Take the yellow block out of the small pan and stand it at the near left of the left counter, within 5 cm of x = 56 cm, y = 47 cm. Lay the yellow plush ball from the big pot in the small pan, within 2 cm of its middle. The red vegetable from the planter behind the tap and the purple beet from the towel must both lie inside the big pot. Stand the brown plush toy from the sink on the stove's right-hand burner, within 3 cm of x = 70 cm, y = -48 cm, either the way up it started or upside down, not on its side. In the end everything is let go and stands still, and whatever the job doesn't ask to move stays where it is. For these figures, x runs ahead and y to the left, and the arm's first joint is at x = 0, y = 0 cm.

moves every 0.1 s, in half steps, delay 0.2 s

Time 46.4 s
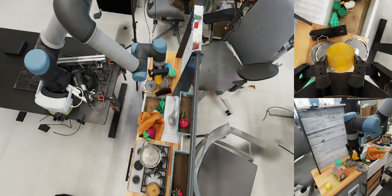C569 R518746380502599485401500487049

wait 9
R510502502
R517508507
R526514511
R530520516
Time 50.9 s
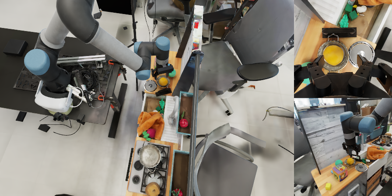C569 R523742380506598482405500470068

R430382424489444494500
R432386427489446496500
R440400436491452496500
R446410441492458497500
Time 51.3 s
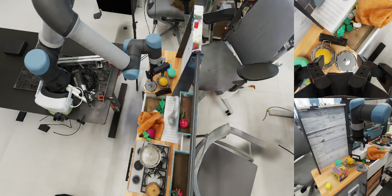C569 R514726370513597481416500445068

R458428454494466497500
R464440463494472497500
R474456473496480497500
R479466480498484498500
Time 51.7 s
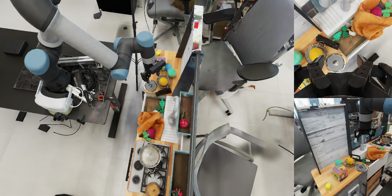C569 R508716364518596480427499432068

R486476485498490498500
R490482490498494498500
R493488493
R495492495
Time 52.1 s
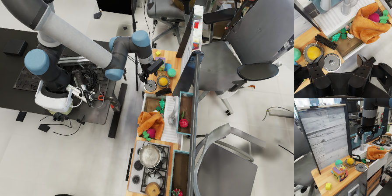C569 R506713361519596480431499428068

R496494497
R496494497
R498496498
R498496498
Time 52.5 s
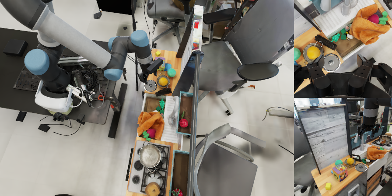C569 R505712361520596480431499427068

hold
hold
hold
R507500495500498502500
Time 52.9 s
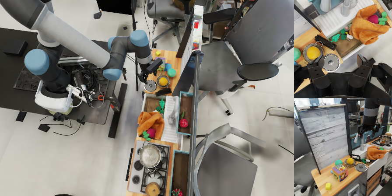C569 R505712361520596480431499427068

R526498478500492502500
R553494453500482500500
R586492420500472500500
R612488388498462500500
R632484355496454497500
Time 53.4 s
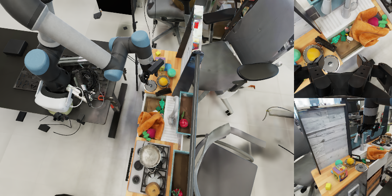C569 R509711357521596480435499424068

R643482327494448497500
R645482307492444497500
R637482295491444494500
R623484295489446494500
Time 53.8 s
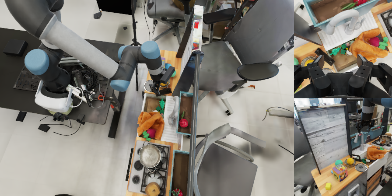C569 R525708340526595483451498413068

R605486306489450494500
R584490332489458496500
R560494373492468497500
R538498415494480499500
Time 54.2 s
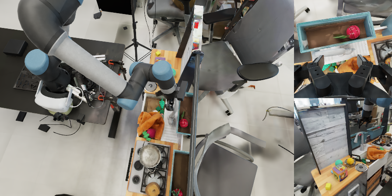C569 R539706316532594485471495405068

R521502451498488500500
R511504476498494500500
R506506489
R503508496
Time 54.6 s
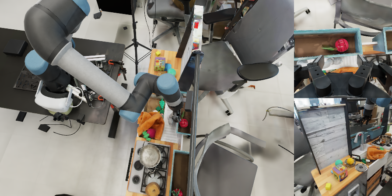C569 R544704305534593486479493403068

R502508498
R502506500
R502504500
hold
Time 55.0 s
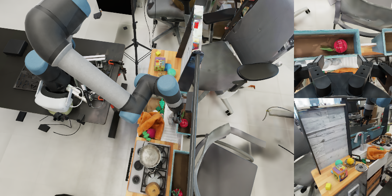C569 R544705305534593486479492402068

hold
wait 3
R504508501500500500494
R509518498500500500494
R513528496500500500494
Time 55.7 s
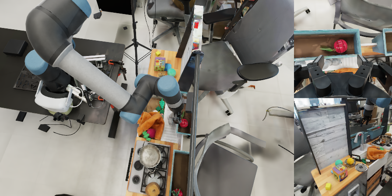C569 R544706305534593486479493402068

R515534495
R515538495
R517538495
R517540497500502500500
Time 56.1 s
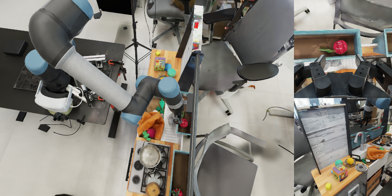C569 R545709304534593486479493402062

R517540497
R517540497
R517540497
R517540497
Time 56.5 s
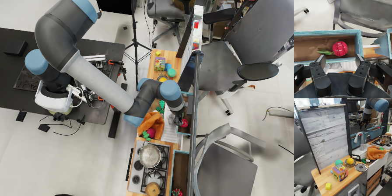C569 R547713303534593486478493403062

R519540497
R519540497
R519540497500502500500
R517540497
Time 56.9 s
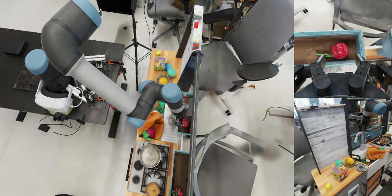C569 R549718302534593485478493403062

R517540497
R517540497
R517540497
R517540497
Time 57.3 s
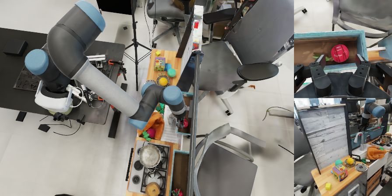C569 R551723302534593485477493403062

R517542497
R517542497
R517542497
R515540497
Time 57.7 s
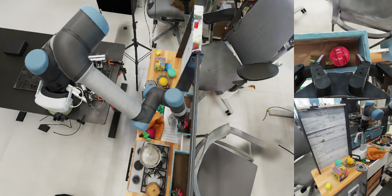C569 R553728301534593485477493403062

R515536497
R513532498
R510526500
R508520501
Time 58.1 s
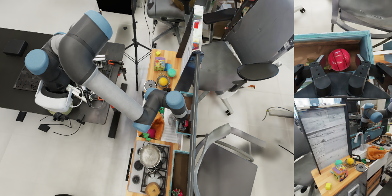C569 R555732300534593485477493403062

R506514501
R504510503
R502506502
R501504504
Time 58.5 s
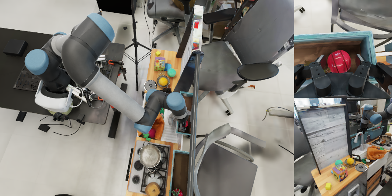C569 R556734300534593485477493403062

R501502504
R501502504498500500460
R502502502498500500460
R502502502498500500460
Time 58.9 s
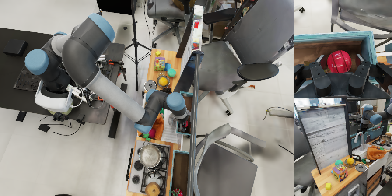C569 R556735300534593485477493403062

hold
R500502502500500500460
R498502502500500500460
R496494497500500498460
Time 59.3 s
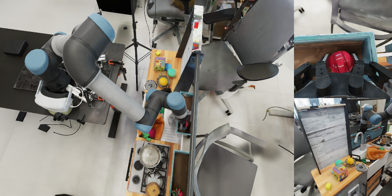C569 R556735300534593484477492403044

R497486495500500498460
R494464487499500494490
R492440478500500490490
R486408465497500483490
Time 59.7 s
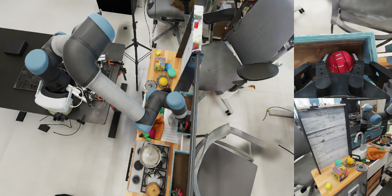C569 R556735300535592484477492403044

R480382452496500479490
R462378440497502483490
R443382433498504489490
R437396434499506494490
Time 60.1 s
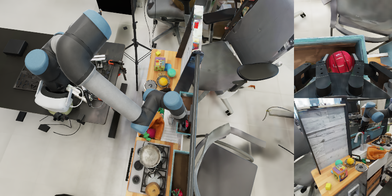C569 R554725296540590484477493403044

R434410437498506498490
R443428447
R451440456
R463454467
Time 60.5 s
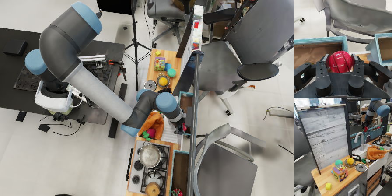C569 R548715290542589482475493403044

R472464473
R479472480
R484478485
R490482488
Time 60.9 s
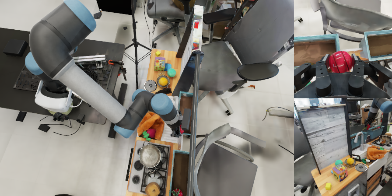C569 R543710286542589482474492404044

R494486491500502500490
R496488491
R497488493
R497488493
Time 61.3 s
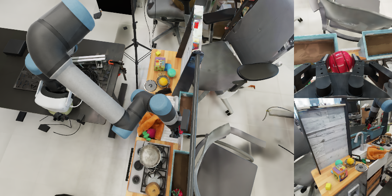C569 R542709285541589482474492404044

R499488494
R499490494
R501494496
R500496498
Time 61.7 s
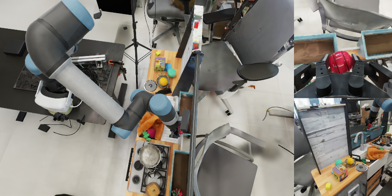C569 R542708285541589482473492404044

hold
hold
hold
R493510493502506502490
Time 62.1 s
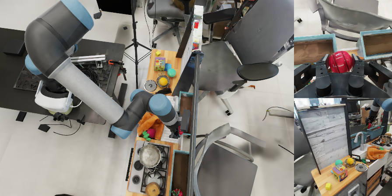C569 R542707284541589481473492404044

R469530468504520511490
R435558433507542520490
R393588397508566532490
R353612369509588540490
R319622355506602548490
R352598386503582539490
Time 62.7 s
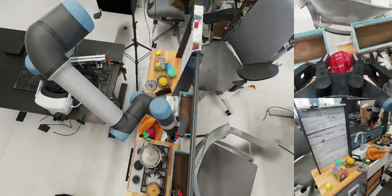C569 R535712277532592478459492409044

R341594390499584538490
R343584400495578538490
R349574412494574535490
R373560428495560530490
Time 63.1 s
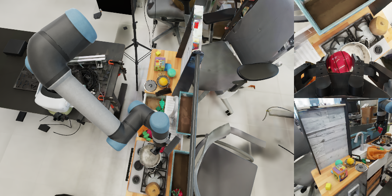C569 R514725260503596471428482433044

R411542453496542522490
R446530474497524514490
R470520488499512508490
R485516495499506504490
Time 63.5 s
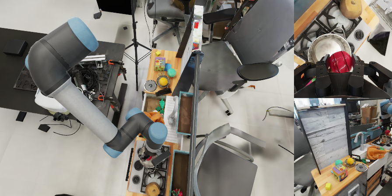C569 R500731252486594470417472452044

R492512499
R496512501
R496510501
R498508502
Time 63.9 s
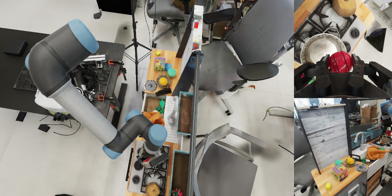C569 R499731251484594470416471454044

R500506502
hold
hold
hold
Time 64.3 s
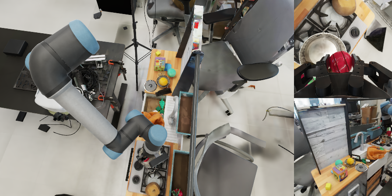C569 R498733251483594470416470454044

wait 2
R500508500
R498518498502500502490
R499528496
R497536495
R499538494504502503490
